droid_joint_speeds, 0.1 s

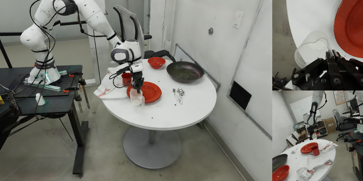R joints -10 39 -10 -106 -12 155 30, 642 -243 131, 11 -22 -97, 61 78 -11, 5. Camera 544 -1257 911, 6 80 -60, 100 -7 0

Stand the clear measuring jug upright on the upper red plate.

[0.06, 0.01, -0.01, 0.03, 0.00, -0.03, 0.05, 1.00]
